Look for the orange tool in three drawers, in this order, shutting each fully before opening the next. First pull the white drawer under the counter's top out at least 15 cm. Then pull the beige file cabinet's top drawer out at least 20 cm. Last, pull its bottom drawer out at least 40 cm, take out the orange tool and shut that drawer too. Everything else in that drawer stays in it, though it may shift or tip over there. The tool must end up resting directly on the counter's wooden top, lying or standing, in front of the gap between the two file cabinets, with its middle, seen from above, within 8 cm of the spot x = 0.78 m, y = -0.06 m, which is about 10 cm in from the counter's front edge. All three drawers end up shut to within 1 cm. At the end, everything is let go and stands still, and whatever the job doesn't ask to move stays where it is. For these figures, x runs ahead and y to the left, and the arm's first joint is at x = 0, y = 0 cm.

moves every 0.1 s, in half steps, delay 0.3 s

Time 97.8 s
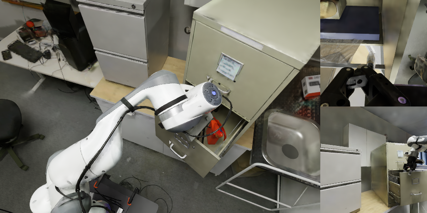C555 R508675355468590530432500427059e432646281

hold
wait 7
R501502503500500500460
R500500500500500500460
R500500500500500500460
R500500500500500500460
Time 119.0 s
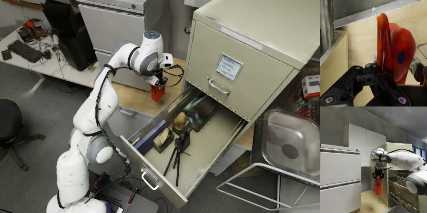C555 R497699425504599511422497563040e433668324

R518582521498520495490
R513578518500520496490
R510572515500520496490
R509570514501518494490
R507566508502516496490
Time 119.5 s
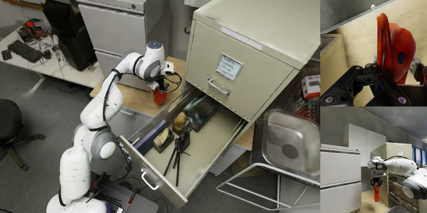C555 R501719433506600508430499572040e433673329

R506562506502516496490
R506554501502514496490
R504548500504512497490
R502538496504510497490
R500532496503508499490
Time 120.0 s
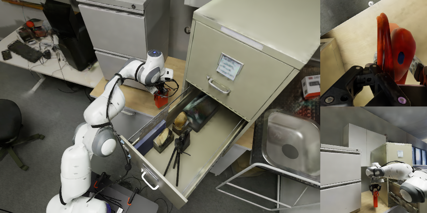C555 R502736438509599506438500578040e432677332

R499524493503506499490
R499518493503506499490
R499516493
R498514492
R496510491
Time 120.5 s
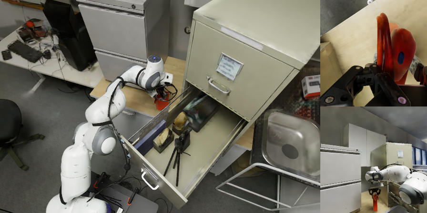C555 R503746439510599506440501580040e431679334

R495510488
R493508487
R493508487
R493508487
R493510487
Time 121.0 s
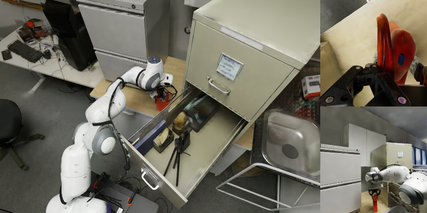C555 R504747440511599507441501581039e431679334

R494510486
R493510483
R493510483
R494510486
R496510486
R498508490
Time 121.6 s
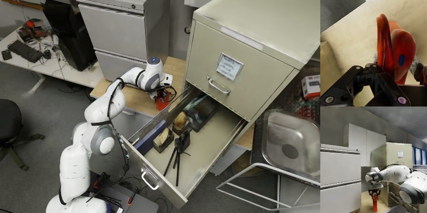C555 R504747440512599509442500581039e430677333

R499508493
R499508493
R499508493
R499508493
R499508493
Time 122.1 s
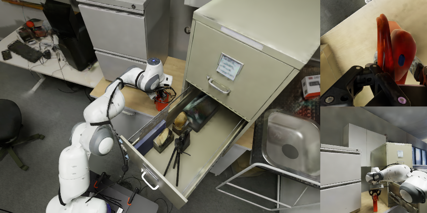C555 R503747439511599509443499582039e429676333

R499508493
R499508493
R499508493
R499508493
R499508493
R501504498496500503516
R502498501496500503516
R493486496496498503516
R493470501501498498510
R485432499509496496500
R473402490514496494500
R457364470525492491500
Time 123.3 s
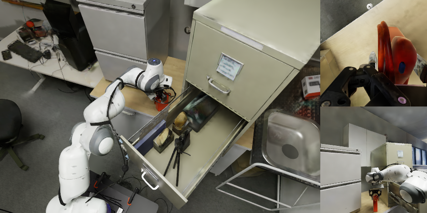C555 R501748437509599505443500582054e428675332

R445340455533490488500
R429340426536486487500
R414352402537484490500
R401378379532482490500
R392398368527482492500
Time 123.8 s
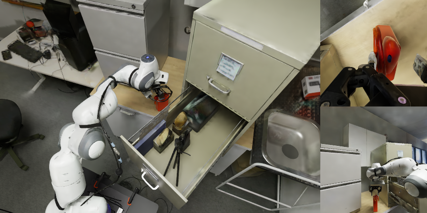C555 R496732434513598515441496580055e423665322

R385414359524482493500
R385418359522482493500
R387420358522484493500
R394418358521486491500
R405420350517490489500e508532280
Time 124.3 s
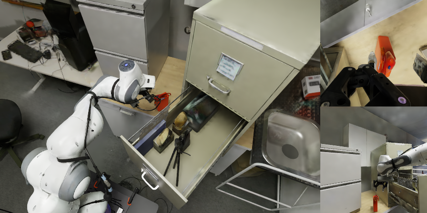C555 R480715412517595525434492574055e421646285

R417422345514492487500e492546294
R431424341510496485500
R440426341508500484500
R448428339508506484500
R455428338509508482500
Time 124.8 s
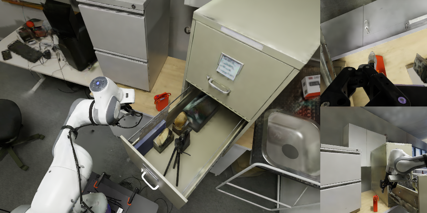C555 R458707386516594531426491567055e426648247

R467428335509514482500
R477428331509520482500e442604363
R495428330508528484500e429606378
R510428328508532484500
R532430333508536489500
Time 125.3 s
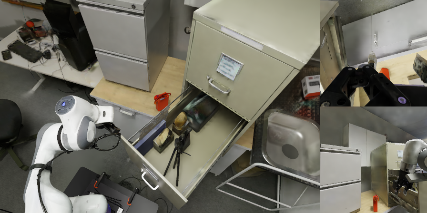C555 R444700355521594528426496567055e423661220

R548432337508538493500
R567434361509536496500
R579436381509532496500
R591438410507526495500
R597438429506520492500e454508498
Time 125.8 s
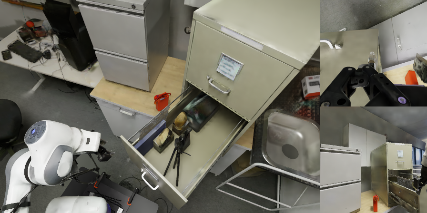C555 R445694326530593522437502578055e414677202

R595440453507516490500e460494506
R594440468508514489500
R584444488508512486500
R578444507510508485500
R568446521510506485500
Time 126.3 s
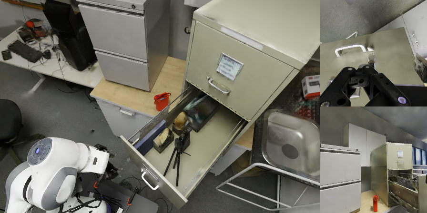C555 R458691309533593519449500586055e408686197

R565448528509504487500
R561450530507504488500
R558450531506504489500
R557450533506504489500
R557448533506504489500
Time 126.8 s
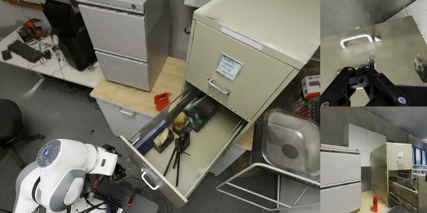C555 R466690310536591520451500587055e408685198

R562446533507504488500
R564444534508504484500
R567444540510504481500
R576442549514504478500
R593442568518504471500e490456531
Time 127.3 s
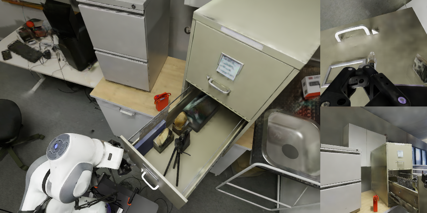C555 R470691314537591520451500587055e409681200

R608442582520504467500e493452535
R625442601523506460500
R638440614527506458500
R650440627529508454500
R657438635531508451500
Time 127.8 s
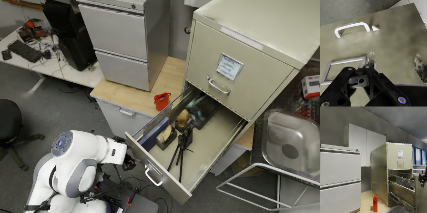C555 R476691320542588523450501587055e409679202

R659436639531508451500
R659436639531506451500
R658434638530506452500e492382634
R658432636527506453500e495380654
R657432635521506464500
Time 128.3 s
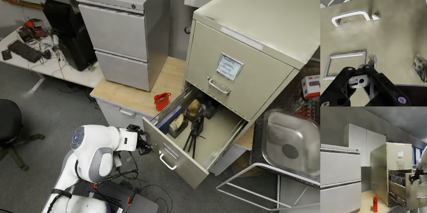C555 R495691339560573533451501587055e411670209

R659432639513504475500
R664432644508504481500
R668432648506504485500
R663432645506506485500
R658432638506506485500
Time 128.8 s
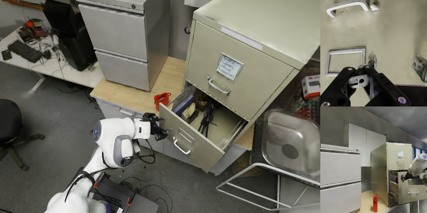C555 R513692359570559540451499587055e413655228

R641432623506506485500
R627432606506504485500
R610432590503504486500
R597432577503502486500
R589432568503502486500
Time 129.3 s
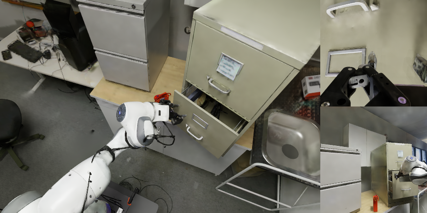C555 R531692378571558540452498588055e422645253

R584432563504500484500
R583432560504500484500
R583432560504500484500
R567432545504500484500
R550432529504500484500
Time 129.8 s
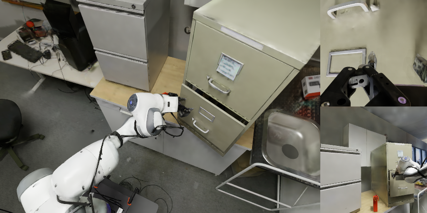C555 R540691387571559539453498588055e425644268

R543434521504500484500
R538434518506500485500
R536434517506500485500
R536434517506500485500
R537434515506500485500
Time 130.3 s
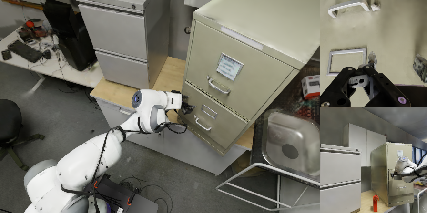C555 R543691390571559538453499588055e426644273

R537434515506500485500
R536434517506500485500
R536436517506500485500
R536436517506500485500
R534438518506500485500
R534438518504500484500
R534440518503500486500
R534440518505500487500
R534440518505500487500
R534440518505500487500
R534440518505500487500
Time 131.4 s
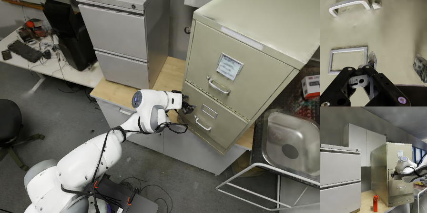C555 R544691390571558539453499588055e426644273

R531440519505500487500
R531442519505500487500
R531442519505500487500
R531442519505500487500
R531442519505500487500
R531442519505500487500
R531442519505500487500
R531442519505500487500
R500500500500500500500
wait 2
R504488502
R504476505
R504474505
R504476505
R503480504
R501488503
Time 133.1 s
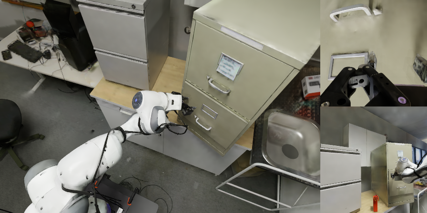C555 R544693389571559538453500588055e426644273

R499494502
hold
hold
hold
hold
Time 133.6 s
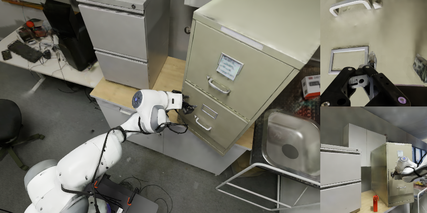C555 R544690390572558539453499588055e426644274

R512500516
R528502528
R540502539
R550500551
R547500548498500495500
R542500540498500492500
R500500500500500500500
hold
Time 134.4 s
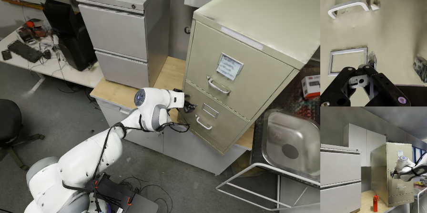C555 R545690391570560539453497588055e426644276

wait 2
R489498487
R476494476
R456490454
R441492432
R429494417
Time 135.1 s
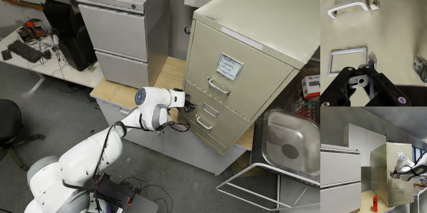C555 R545690392569560539453496588055e426644275

R424496409
R432502419
R442506431
R458514451
R474518468
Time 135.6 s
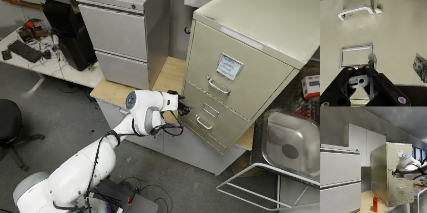C555 R538686385570559539454496588055e424644264

R486520479
R493520483
R497520485
R497518485
R498514487
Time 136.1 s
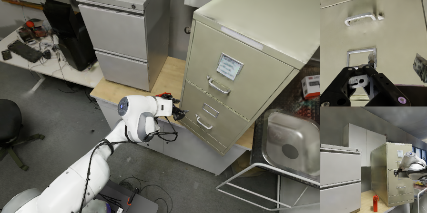C555 R531684378569560541452495588055e422645253

R498508492
R498502495
hold
hold
hold
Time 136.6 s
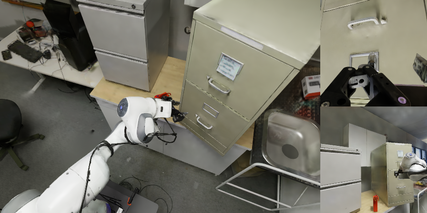C555 R531687377569561539453497588055e422645253

hold
hold
hold
hold
hold
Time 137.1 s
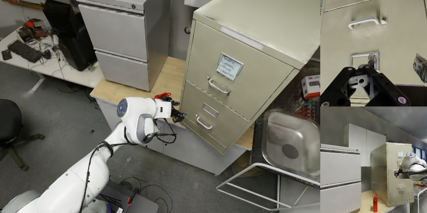C555 R531686376569560539453496588055e422645252

hold
hold
hold
hold
hold
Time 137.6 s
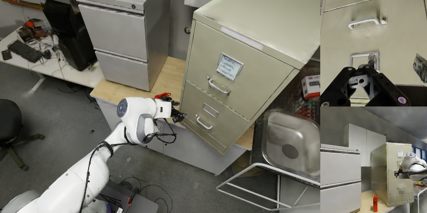C555 R531686376569560539453497588055e422645252

hold
hold
hold
hold
hold
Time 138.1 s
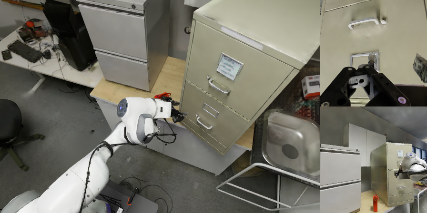C555 R531686376569560539453497588055e422645252

done
